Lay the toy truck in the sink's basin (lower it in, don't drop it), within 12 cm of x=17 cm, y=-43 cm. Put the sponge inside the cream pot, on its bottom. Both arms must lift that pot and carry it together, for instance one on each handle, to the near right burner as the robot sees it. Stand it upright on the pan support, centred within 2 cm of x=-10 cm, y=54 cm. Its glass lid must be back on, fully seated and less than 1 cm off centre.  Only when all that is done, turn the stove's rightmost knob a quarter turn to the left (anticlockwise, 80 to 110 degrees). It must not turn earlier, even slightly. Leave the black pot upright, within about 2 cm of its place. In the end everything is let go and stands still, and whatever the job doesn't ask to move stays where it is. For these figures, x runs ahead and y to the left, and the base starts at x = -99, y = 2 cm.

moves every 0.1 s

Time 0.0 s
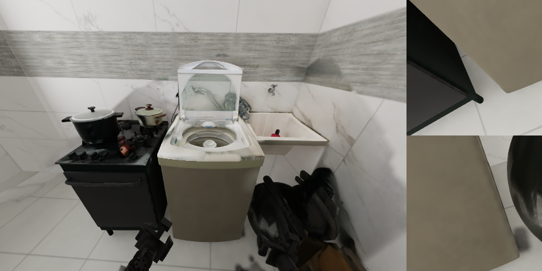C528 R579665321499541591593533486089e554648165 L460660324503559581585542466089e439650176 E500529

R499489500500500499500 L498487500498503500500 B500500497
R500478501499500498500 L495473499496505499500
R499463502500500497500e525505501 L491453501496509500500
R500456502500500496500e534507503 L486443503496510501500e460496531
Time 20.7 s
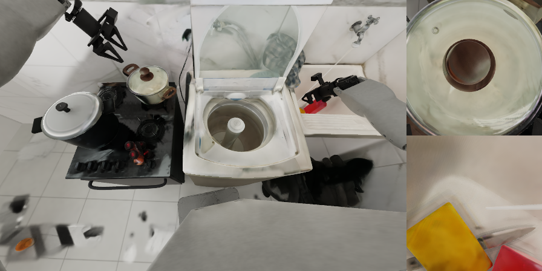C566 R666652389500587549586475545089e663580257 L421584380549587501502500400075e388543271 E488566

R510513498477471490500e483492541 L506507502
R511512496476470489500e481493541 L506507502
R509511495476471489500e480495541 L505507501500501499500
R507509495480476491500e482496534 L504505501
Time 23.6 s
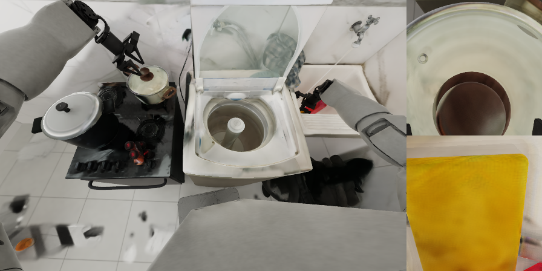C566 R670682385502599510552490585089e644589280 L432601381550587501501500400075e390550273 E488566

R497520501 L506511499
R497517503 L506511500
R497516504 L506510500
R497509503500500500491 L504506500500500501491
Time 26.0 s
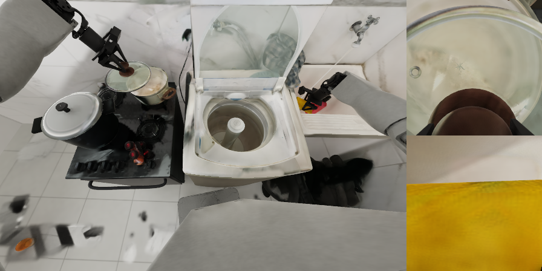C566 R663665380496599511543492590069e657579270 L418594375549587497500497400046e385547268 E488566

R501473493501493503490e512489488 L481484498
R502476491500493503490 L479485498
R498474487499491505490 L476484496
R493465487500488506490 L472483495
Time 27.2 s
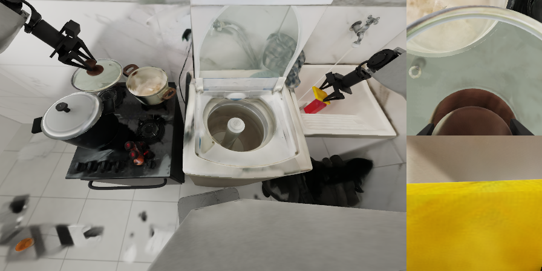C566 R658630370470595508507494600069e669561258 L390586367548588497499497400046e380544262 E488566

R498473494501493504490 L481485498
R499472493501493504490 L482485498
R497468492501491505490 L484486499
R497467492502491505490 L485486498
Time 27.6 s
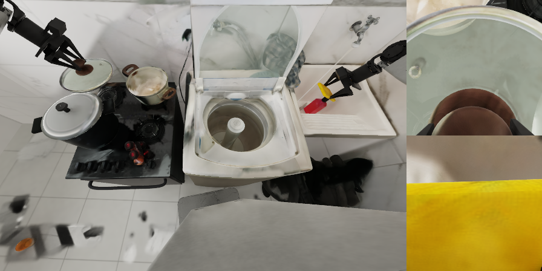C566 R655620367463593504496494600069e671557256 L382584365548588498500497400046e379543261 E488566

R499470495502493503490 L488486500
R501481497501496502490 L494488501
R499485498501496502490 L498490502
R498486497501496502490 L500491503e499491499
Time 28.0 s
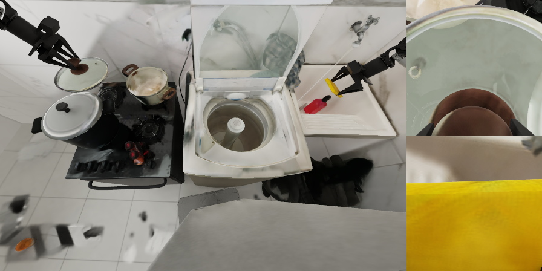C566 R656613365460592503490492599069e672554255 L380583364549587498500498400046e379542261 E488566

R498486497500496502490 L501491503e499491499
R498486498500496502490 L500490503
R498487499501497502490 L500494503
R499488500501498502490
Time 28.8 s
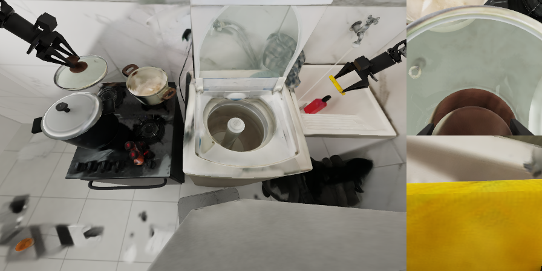C566 R654607363457590501483491598069e672553255 L380581365549587499500499400046e379541260 E488566

R500496501
R500497500
R500496500
R500497500
R500497500
R500498500
hold
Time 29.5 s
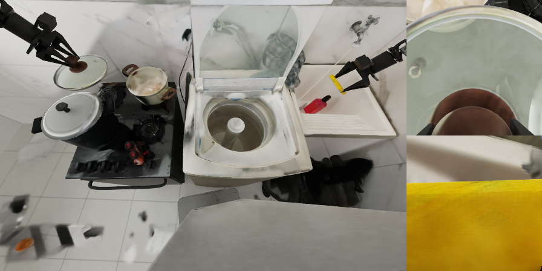C566 R654606364456590501483491598069e672553254 L380581365550587500500499400046e379540260 E488566

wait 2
R487498497499499501490
R474497493497499502490
R464497490496498502490
R463498489496498501490
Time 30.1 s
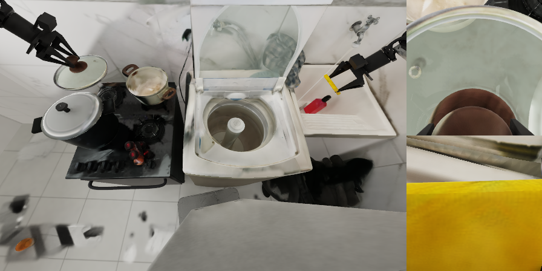C566 R644605362454589497481493598069e672552254 L380581365550587500501499400046e379540260 E488566

R464499490497498501490
R465498490497498502490
R465498490496498502490
R463499490496499502490
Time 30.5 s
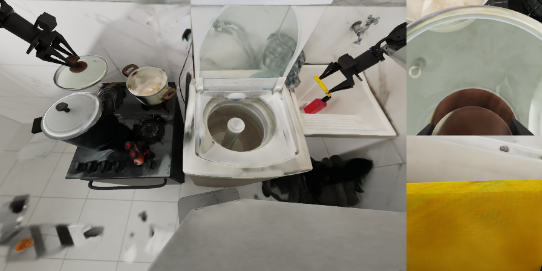C566 R631603358453588493479497598069e672552254 L380581365550587500500499400046e379540260 E488566

R474500492497499501490
R472499493498498501490
R469498492497499502490
R462497490497498502490
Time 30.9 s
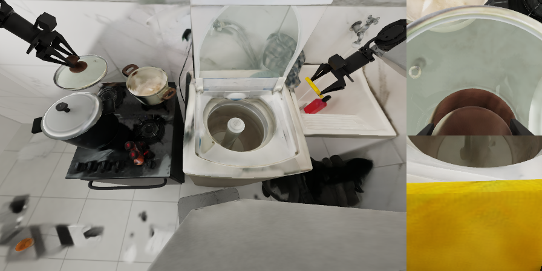C566 R619603355451587489477500597069e672553255 L380581365550587500500499400046e379540260 E488566

R472499493498498502490
R472499494497498501490
R469498493497499501490
R461497490497498502490
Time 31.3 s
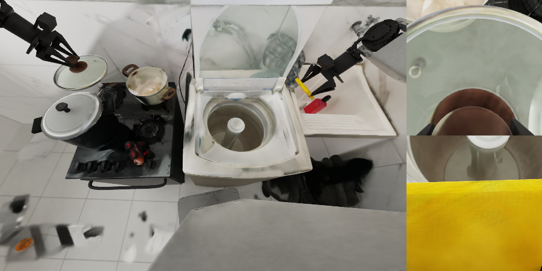C566 R608602352450585484475504597069e671556258 L380581365550587500500499400046e379540260 E488566

R471499493498498502490
R473499494497499502490
R469498493497499501490
R462497490497498502490
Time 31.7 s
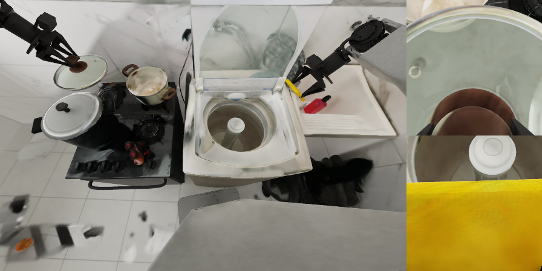C566 R598601350448583481474506596069e669559260 L380581365550587500500499400046e379540260 E488566

R471498493498498502490
R472499493497498501490
R468498492497499501490
R461496490497498502490e491508514
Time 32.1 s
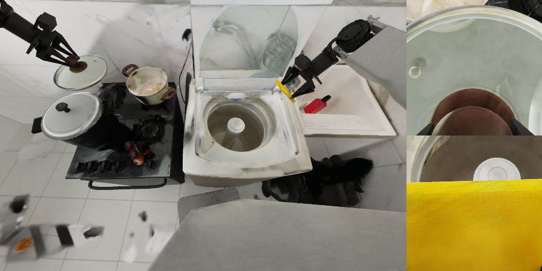C566 R584600346447581476471509595069e666564264 L380581365550587500500499400046e379540260 E488566

R471498493498498502490
R472497495498499501490
R468494496498499501490
R461495493498498502490
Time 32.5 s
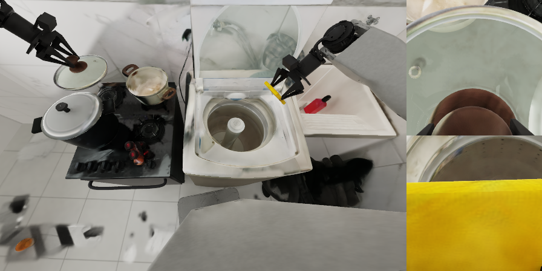C566 R573599344445579473470512595069e663567269 L380581365550587500500499400046e379540260 E488566

R470497495
R470499494498498501490
R467499496e487503517
R461496496498499500490e484503520
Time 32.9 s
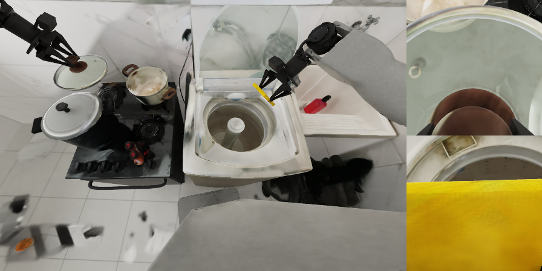C566 R563599342446578470468514594069e659570274 L380581365550587500500499400046e379540260 E488566

R471493498
R469492499
R467496499499499500490
R461496499
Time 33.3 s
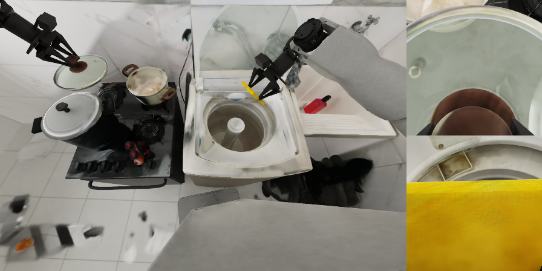C566 R551597342445578468467515593069e653572280 L380581365550587500500499400046e379540260 E488566

R469498498e485500517
R469498498e484498518
R468495501500499499490
R462490505501499499490
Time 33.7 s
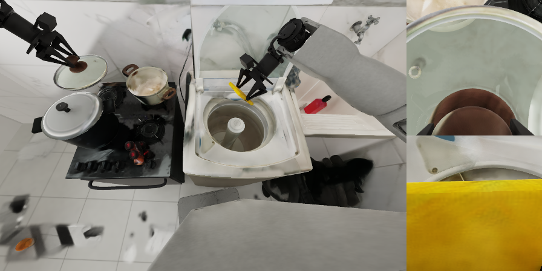C566 R537596342446578467466516593069e646574288 L380581365550587500500499400046e379540260 E488566

R469494502
R470498500500499499490
R467499502500500497490e478494521
R462497506501500497490e474491524
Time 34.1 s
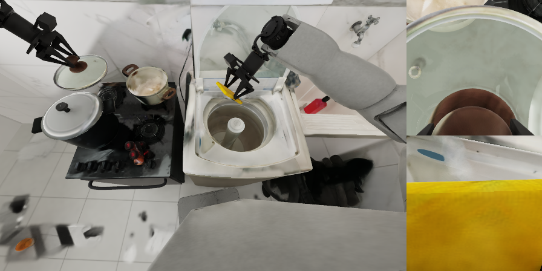C566 R527597342449579466465517592069e639575294 L380581365550587500501499400046e379540260 E488566

R470491506
R469490506502500499490
R466496506502500498490
R462497508502500497490
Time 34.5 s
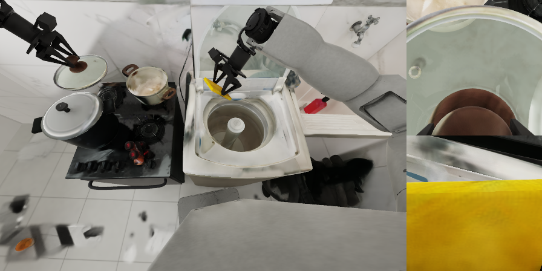C566 R514595345451581468466516593069e629573303 L380581365550587500500499400046e379540260 E488566

R469497504e478488518
R469495504502500498490e478484518
R469493510503501497490
R464491515504501496490
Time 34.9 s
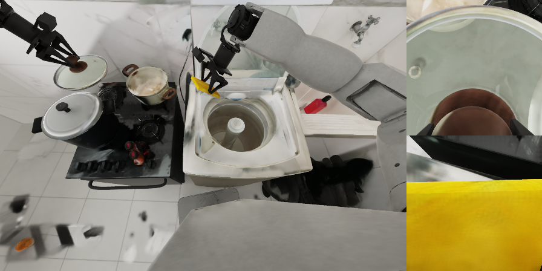C566 R502594348454584470467515593069e619569310 L380581365550587500500499400046e379540260 E488566

R471494508503500497490
R469497504503499497490
R467497508503500496490
R464498514503501495490e464480517
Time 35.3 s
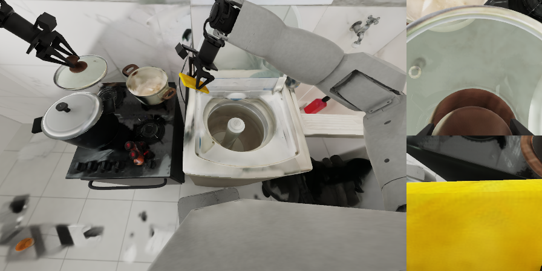C566 R491594352458587473467513594069e608566316 L380581365550587500500499400046e379540260 E488566

R472494509503500497490e474480513
R470491507503500498490
R467491509503501497490
R464496514504501495490
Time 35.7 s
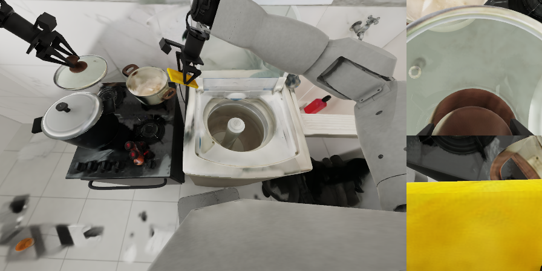C566 R480591356462590477469511594069e596560321 L380581365550587500500499400046e379540260 E488566

R472497507503500497490
R469495504502499497490e469481508
R467497508503500496490e465478507
R464494518505501495490
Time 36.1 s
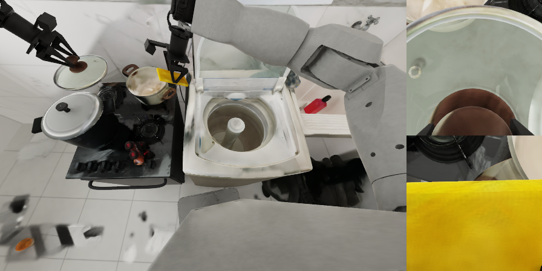C566 R469592360467592480469510595069e584555324 L380581365550587500501499400046e379540260 E488566

R472490510504500498490
R470495506504498498490
R468501509505497496490
R466505517506497495490
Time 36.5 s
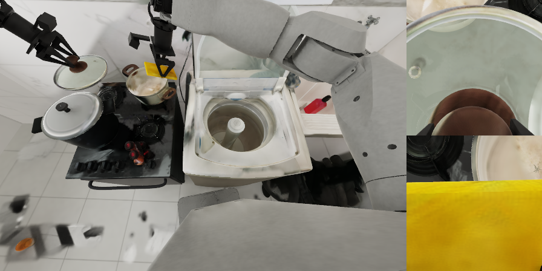C566 R458591365471595485468505594069e570550325 L380581365550587500501499400046e379540260 E488566

R476501510504498497490
R474500507505494498490e470485498
R473505515508490498490e465485496
R480505520508493498490
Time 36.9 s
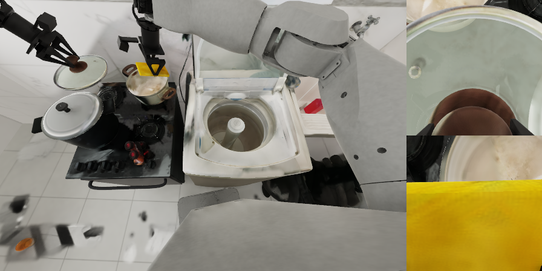C566 R448592370476597490458499591069e557546324 L380581365550587500501499400046e379540260 E488566

R482506516507492499490
R483510514508489499490
R489509513506493499490
R489508509505494499490
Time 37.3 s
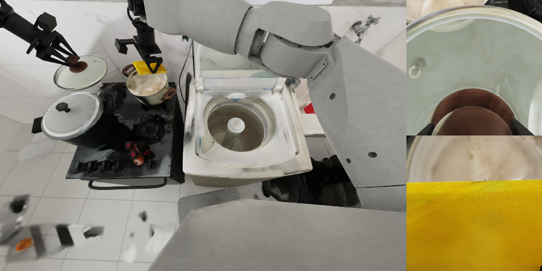C566 R444595376477597496448492585069e549545323 L380581365550587500501499400046e379540260 E488566

R490507509505493499490
R490507511505493499490
R491506508504495499490
R492505506504496499490
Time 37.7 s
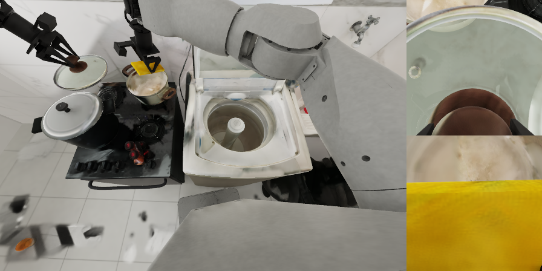C566 R440597380478598499441488580069e544545321 L380581365550587500501499400046e379540260 E488566

R494505506504497499490
R495505506503497499490e491507496
R495504506503497500490e491508496
R495506504502496500490
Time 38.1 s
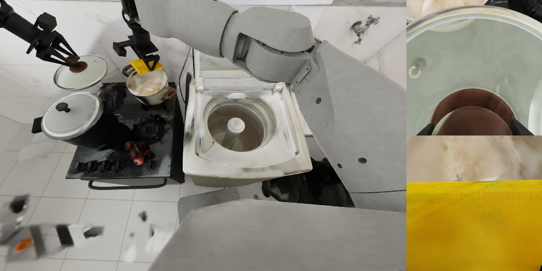C566 R439597383479598503437484576069e541547320 L380581365550587500501499400046e379540260 E488566

R497508502501497499490
R497505501
R498502500
R500502500
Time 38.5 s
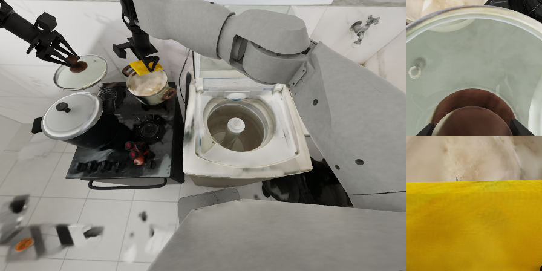C566 R438598383479598503436484575069e539547320 L380581365550587500501499400046e379540260 E488566

R500502501
R500502500
hold
hold
hold
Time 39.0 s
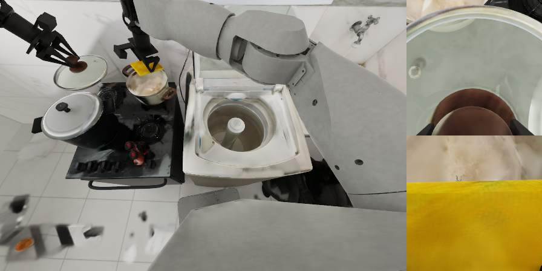C566 R438599383479598503436484575069e539548320 L380581365550587500500499400046e379540260 E488566

hold
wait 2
R494512499
R488525498
R485536495
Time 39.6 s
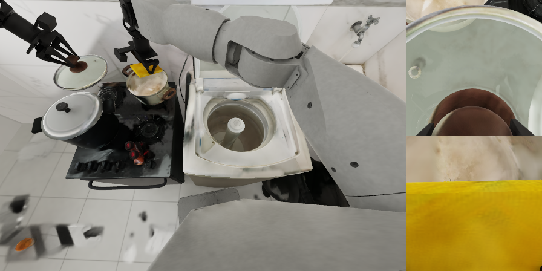C566 R436602384479598504436483575069e537549319 L380581365550587500500499400046e379540260 E488566

R485540492
R490528495
R495527497
R496530499
